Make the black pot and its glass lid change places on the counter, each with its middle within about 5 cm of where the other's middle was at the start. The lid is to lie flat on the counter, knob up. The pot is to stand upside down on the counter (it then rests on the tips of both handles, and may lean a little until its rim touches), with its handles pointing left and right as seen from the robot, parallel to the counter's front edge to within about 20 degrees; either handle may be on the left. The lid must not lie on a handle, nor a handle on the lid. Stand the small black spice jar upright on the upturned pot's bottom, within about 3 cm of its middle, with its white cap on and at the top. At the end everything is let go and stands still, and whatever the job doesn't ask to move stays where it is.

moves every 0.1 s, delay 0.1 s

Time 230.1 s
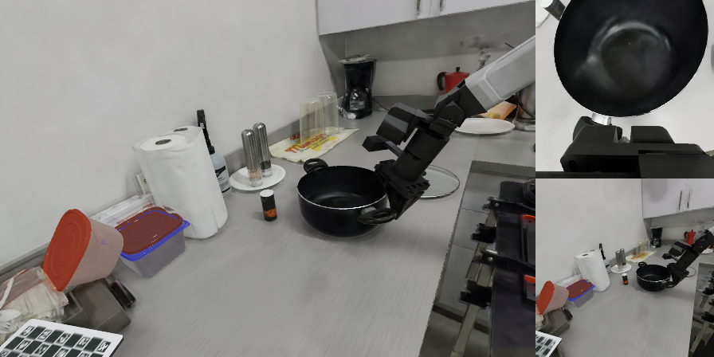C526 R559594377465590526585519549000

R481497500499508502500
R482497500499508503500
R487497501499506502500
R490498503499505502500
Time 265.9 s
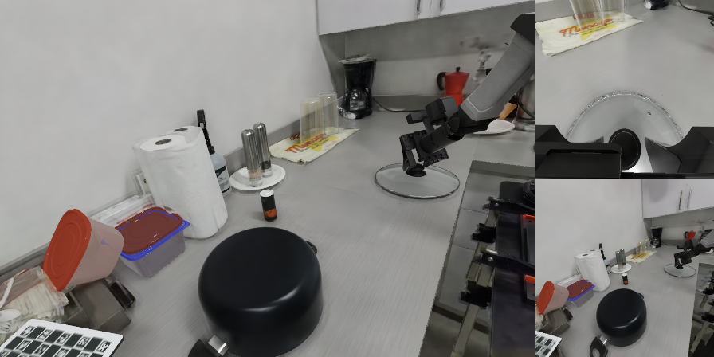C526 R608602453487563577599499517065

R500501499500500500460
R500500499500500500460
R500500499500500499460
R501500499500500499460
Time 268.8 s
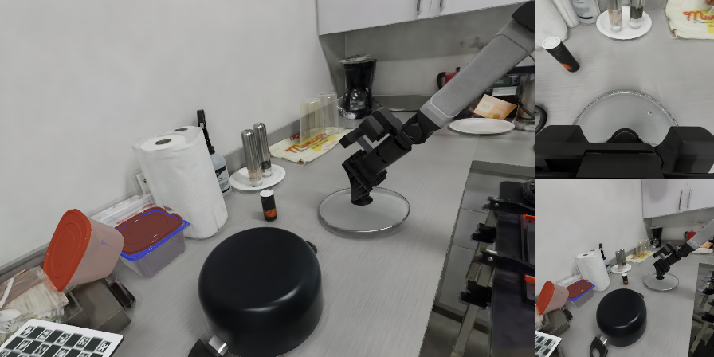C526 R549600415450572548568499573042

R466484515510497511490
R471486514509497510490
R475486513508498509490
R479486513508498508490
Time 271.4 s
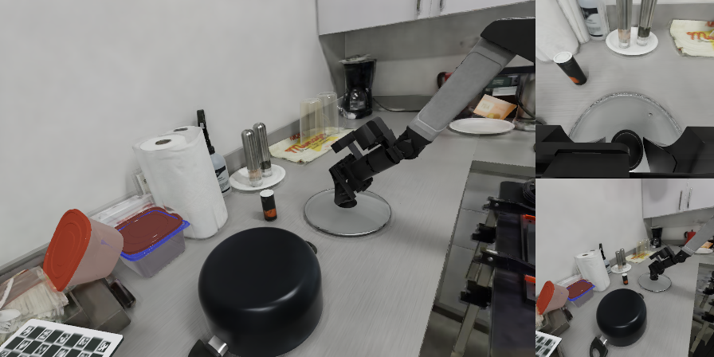C526 R539602418442562552566499575063

R503501501
R503501501
R503501500
R505485498500500499510
R507469495499500499510
R502447493500499500508
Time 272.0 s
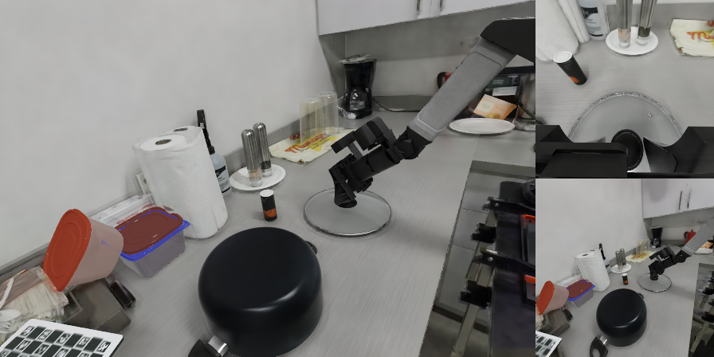C526 R539602418442563552566499575070

R494427495
R480420497503497503500
R473426493501495502500
R471453487499494499500
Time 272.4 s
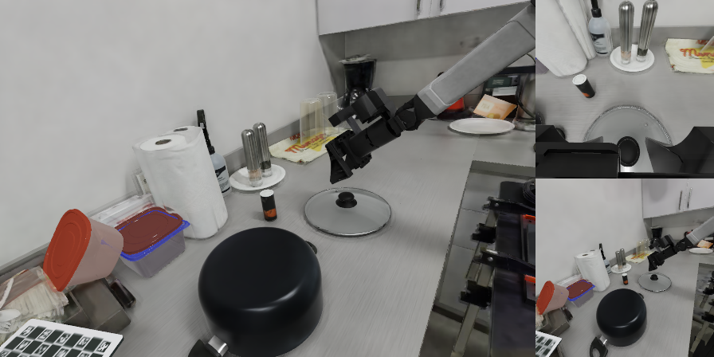C526 R535581419439559553565499576073

R473475483497494497500
R473497484497494496500
R470512487497495496500
R469524489497495496500
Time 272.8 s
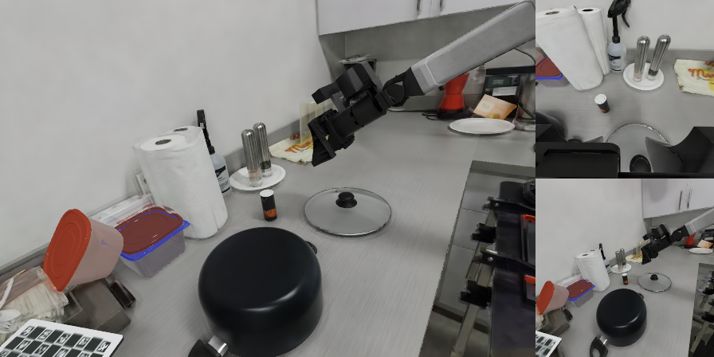C526 R522568416433555549558499581073

R469526491498495497500
R469523494500496499500
R466518497501496502500
R466514499503496504500
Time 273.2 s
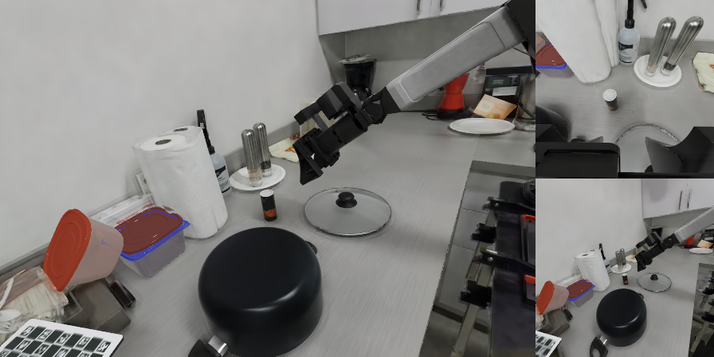C526 R514580412433561543553499585073

R468511501503497505500
R473508501503497505500
R480501502503498505500
R482498502503498504500
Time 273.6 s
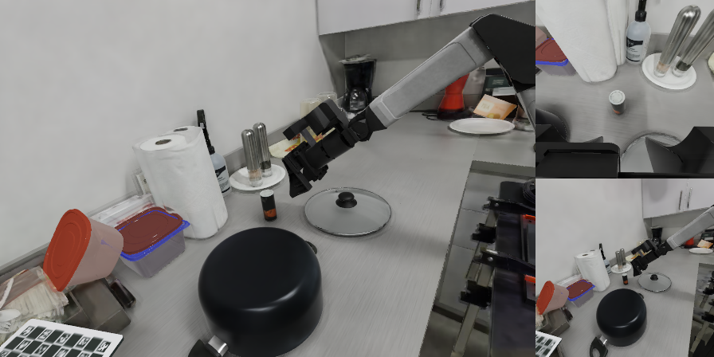C526 R506587411431560541550499586073

R483497501502498504500
R482499500502498504500
R485501499502498503500
R486502498501498502500
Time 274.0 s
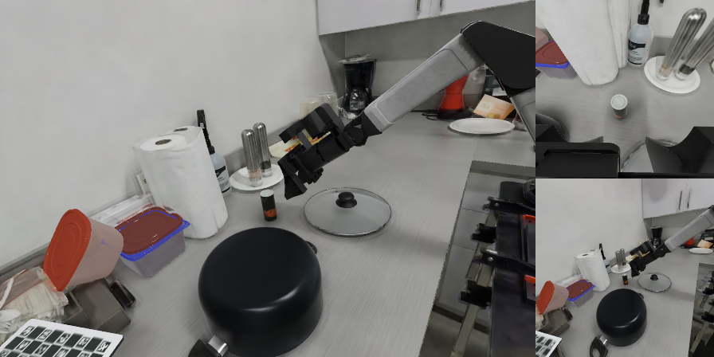C526 R503588411429558541550499587073

R487502499501498502500
R486501500502498503500
R488500500502498503500
R490499499
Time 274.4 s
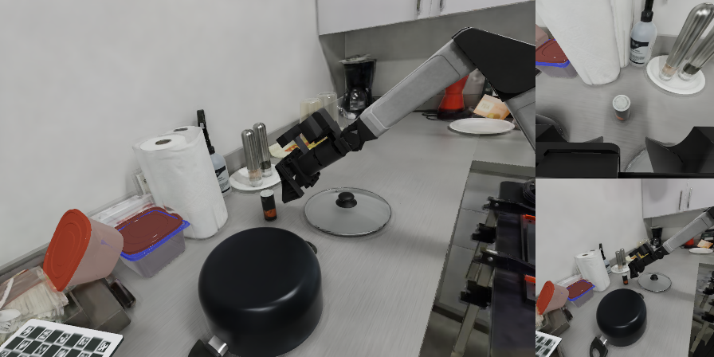C526 R501590411429558541549499587073

R491497499
R492495499
R492495499
R493495499
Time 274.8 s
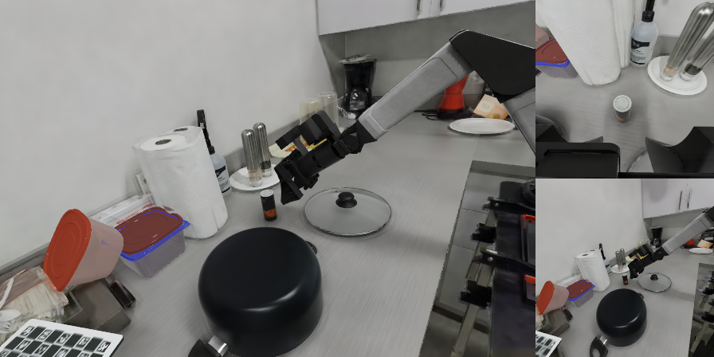C526 R500591411429557541549499587073

R493495499
R494496499
R497498499
hold
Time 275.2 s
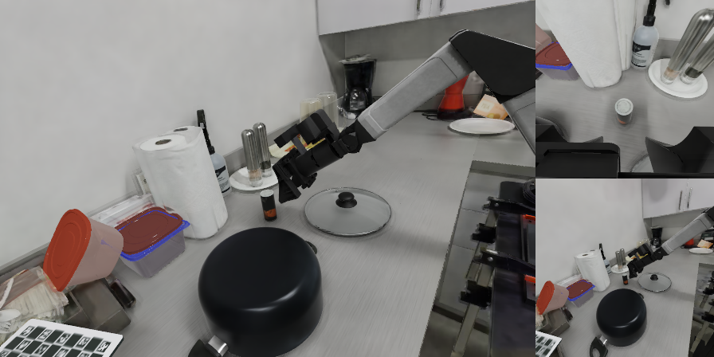C526 R498589411427555541548499588073

hold
hold
R501502500
R501502500
R501502500
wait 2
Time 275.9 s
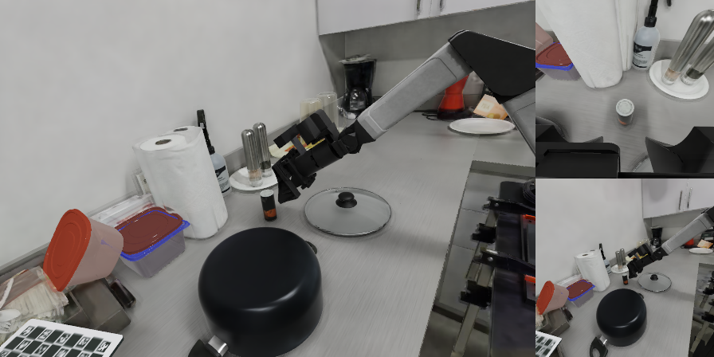C526 R498590410427555540547499588073

hold
R495505504
R489510508
R481515512
R477517514
R477515514
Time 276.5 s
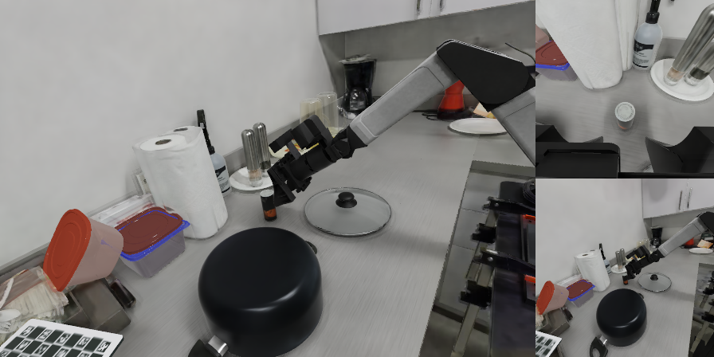C526 R494594413427555540547499588073

R480513513
R485510509
R490510507
R493510505498501497500
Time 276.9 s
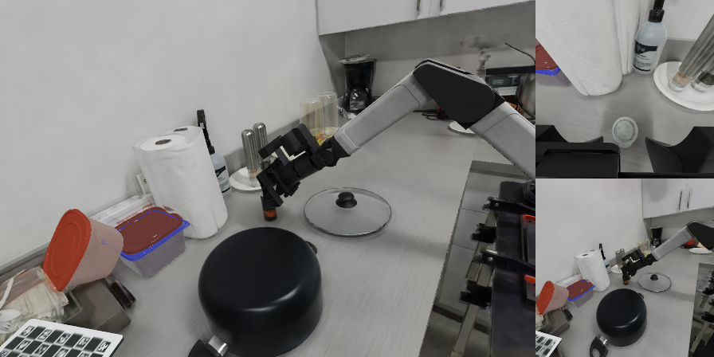C526 R486597417426553541547499588073

R495510504498501497500
R497510502498501497500
R499510501498501497500
R499510502498501497500
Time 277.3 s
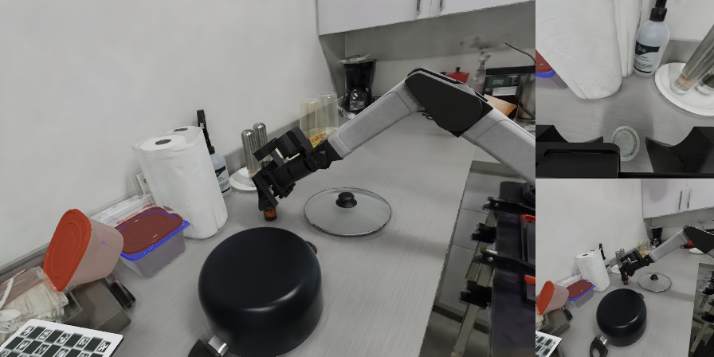C526 R483599419426553541547499588073

R498510502498501497500
R498509502498501497500
R500507501498501497500
R502506499498501497500
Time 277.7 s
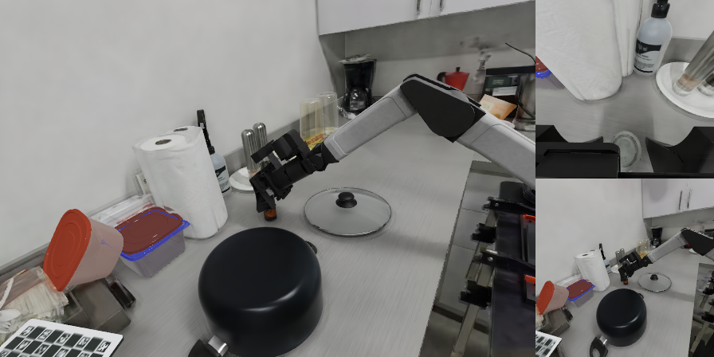C526 R481601420426554541547499588073

R504505499498501497500
R504505499
R503504499
R503504499
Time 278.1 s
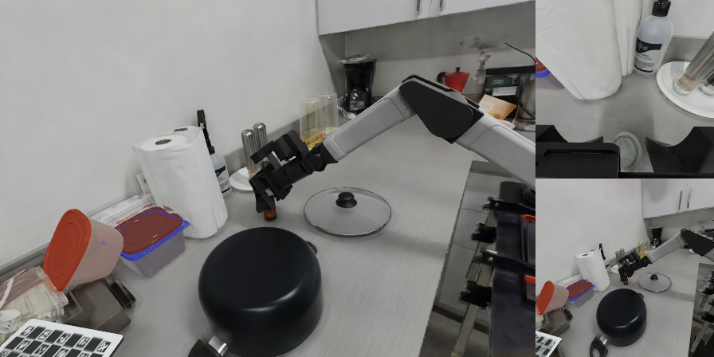C526 R481601420426554540547499588073

R503504499
R503504499
R502503499
hold
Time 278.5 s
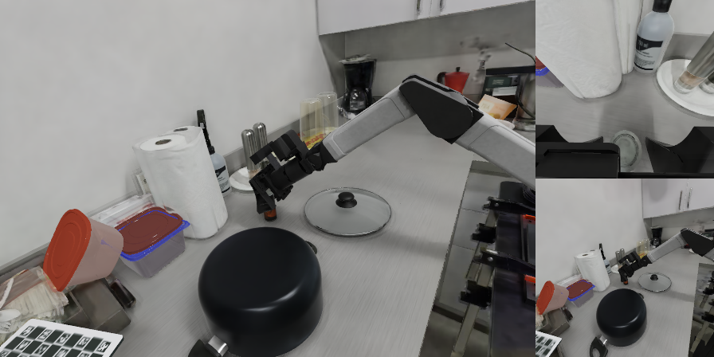C526 R482602419427556540547499588073

hold
hold
hold
R499499500500500501460
R500499500500500501460
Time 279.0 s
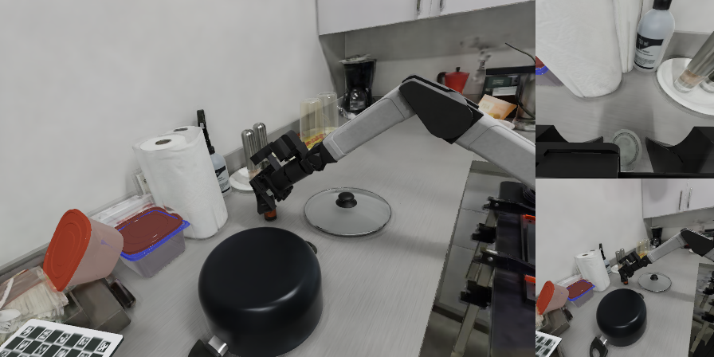C526 R482602419428556540547499588067

R500500500500500501460
R500500500500500501461
R500500500501500501464
R500500500501500500464
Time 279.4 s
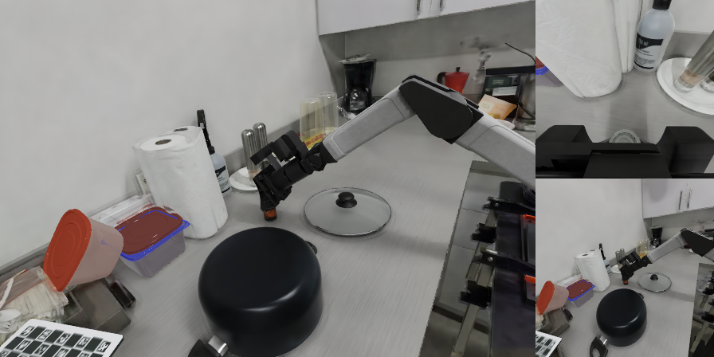C526 R482602419428556540548499588037

R500500500501500500464
R500484499
R500468497500499500490
R499452483500497500490
R498436469500494500490
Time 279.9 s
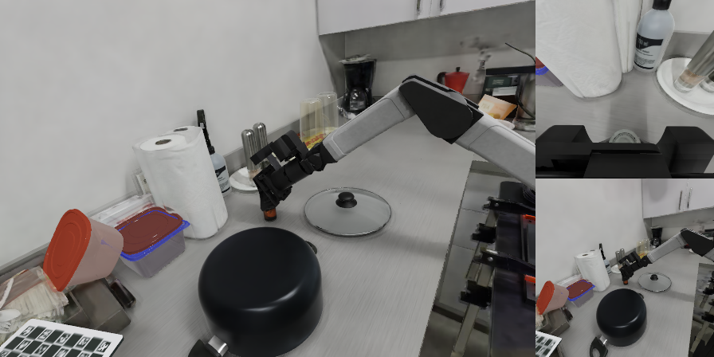C526 R482602419428557540547499588037

R495422456501492502490
R494429465503493504490
R495431465503493504490
R500438465502493502490
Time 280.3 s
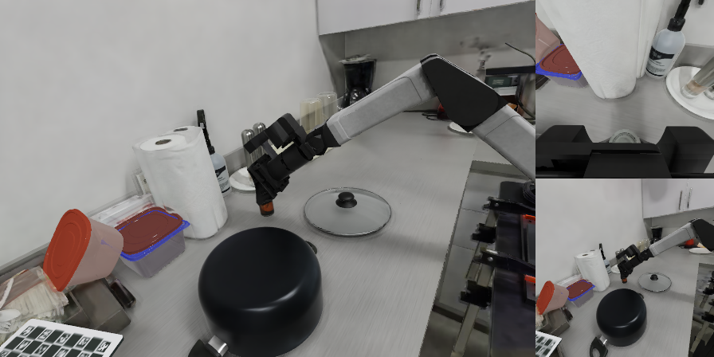C526 R480588407425557534541499591037

R504441458500492500490
R505435455500491500490
R502428449501490501490
R501440463501492502490
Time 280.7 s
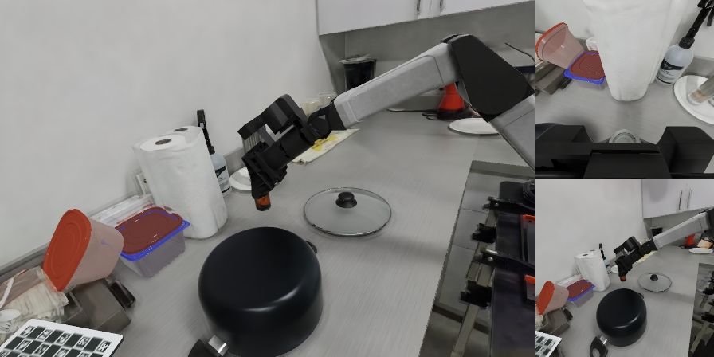C526 R480577395424558529535499594037

R500441466502493503490
R502444468502493503490
R503451464501493502490
R502453461502492504490
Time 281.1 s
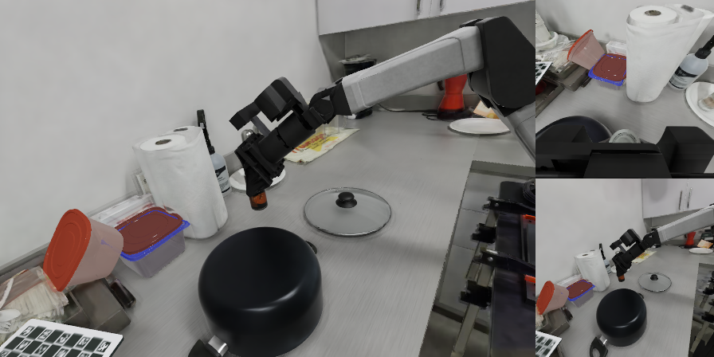C526 R479568383423559522527499596037

R500458457502491505490
R500464455502491505490
R502474457502492504490
R502481460501492504490
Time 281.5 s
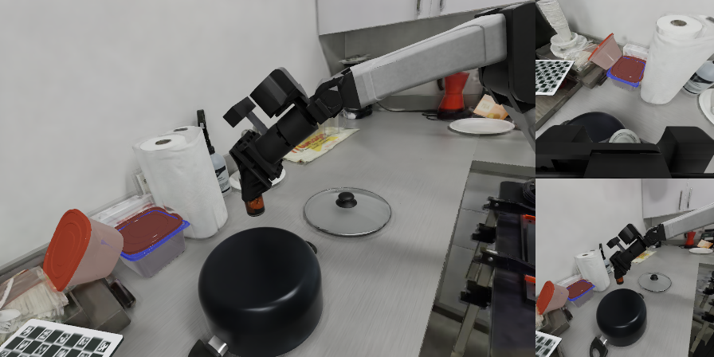C526 R478564369421559515518499598037

R500484462501492504490
R497482463501492506490
R495479463502493508490
R494479465502493509490
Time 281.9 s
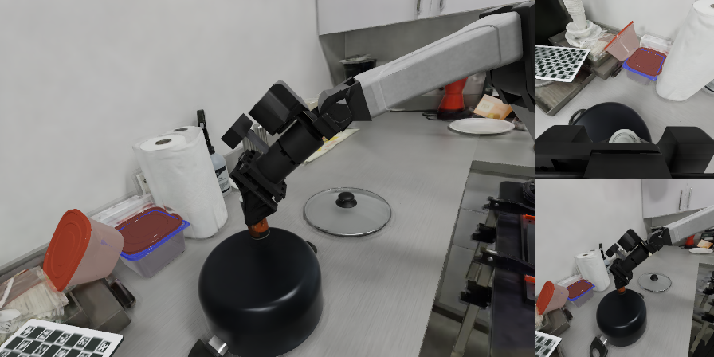C526 R479570356422562508510499600037

R494474476502495509490
R494476485501497509490
R493478493501498510490
R495484495501499509490
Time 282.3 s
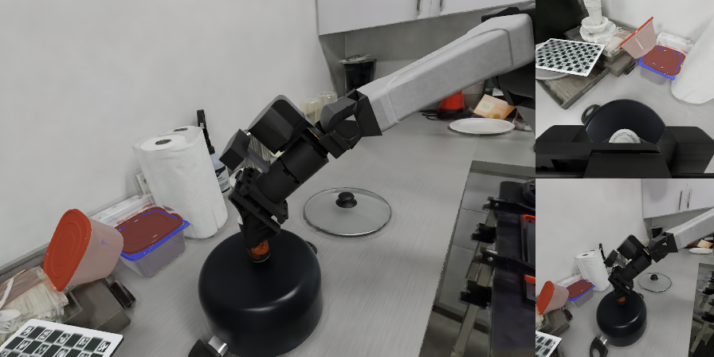C526 R479573345422562503503499600037

R496485498501499508490
R496485500501500507490
R498488500501500505490
R500489499501499504490
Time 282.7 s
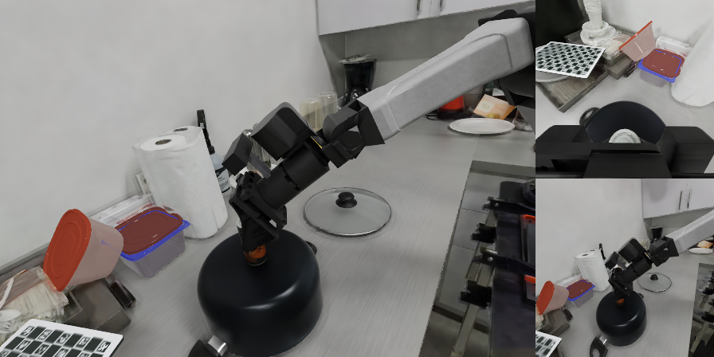C526 R478574346419558504503499600037

R501492499500499503490
R502495499
R503498499
R504500499
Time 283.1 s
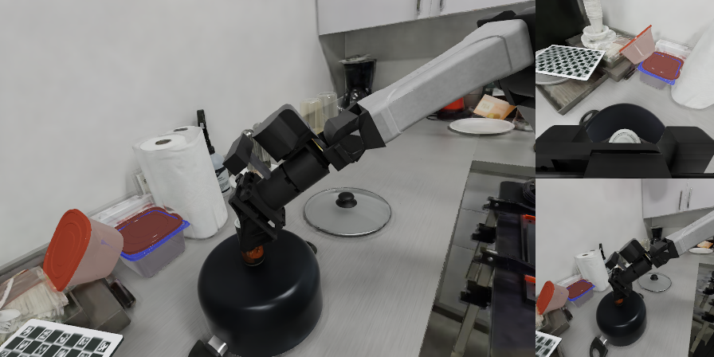C526 R477574346417556504504499600037

R505500499
R506500499
R507500499
R507500499
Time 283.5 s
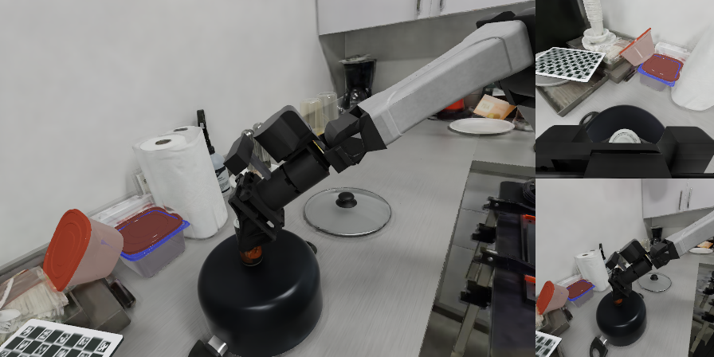C526 R476574346416554504504499600037

R506500499
R506500500
R505500500
R505500500
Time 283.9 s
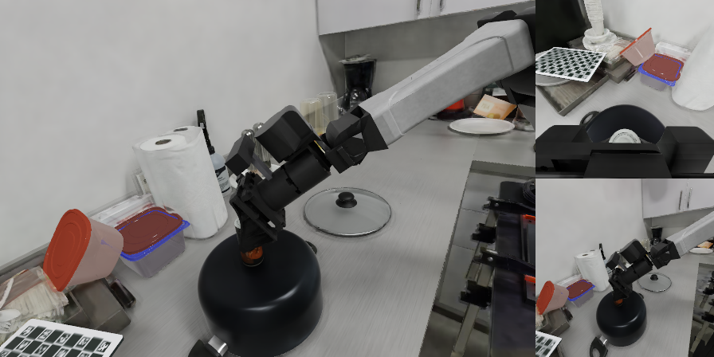C526 R477574345416554503503499600037

R504500501
R503500501
R502500501
hold
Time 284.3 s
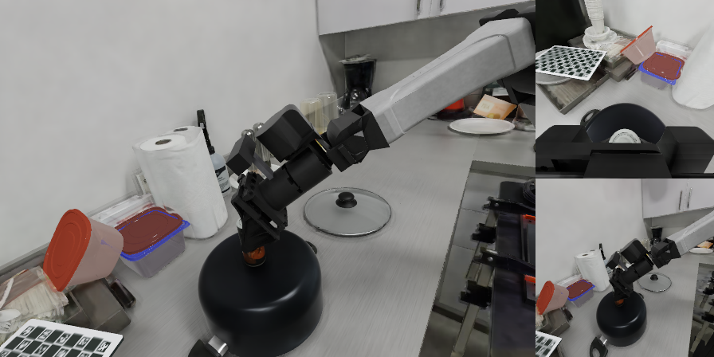C526 R478574345417556503503499600037

hold
R500500501501500500522
R500500501501500500522
R500500501500500500522
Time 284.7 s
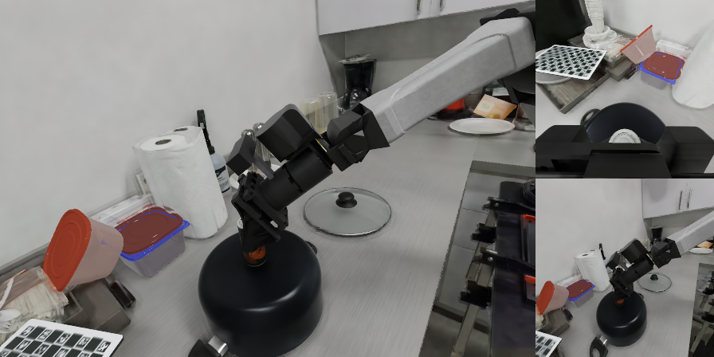C526 R478575345418557503503499600046

R497496500
R493491500500500504500
R492490500501500505500
R492490501501500505500
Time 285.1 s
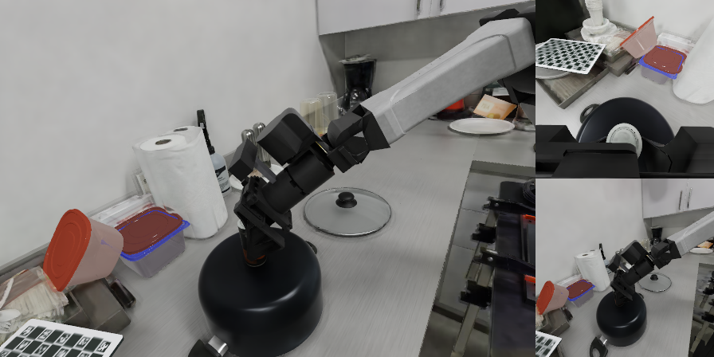C526 R480577345420559503503499600058

R492491501500500505500
R504480500500500504510
R517470499500500503510
R531458498500500502512
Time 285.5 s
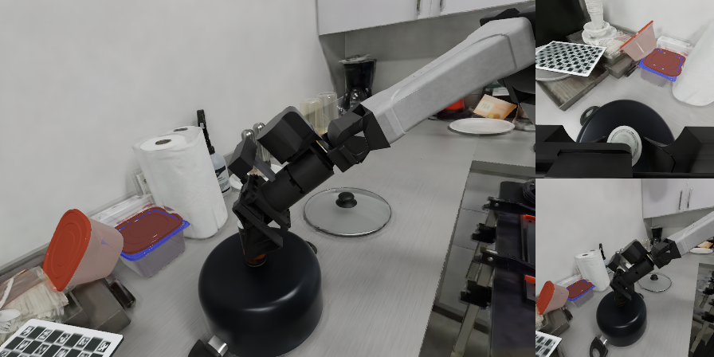C526 R480575345418557503503499600067

R539449497
R545446497
R549451497
R538477498500500495500
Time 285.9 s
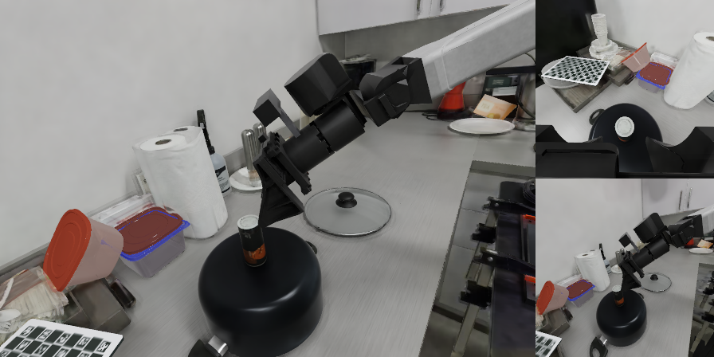C526 R489555345414551503503499600075

R526501498500500492500
R515521499499500490500
R511530499499500489500
R509526499499500491500
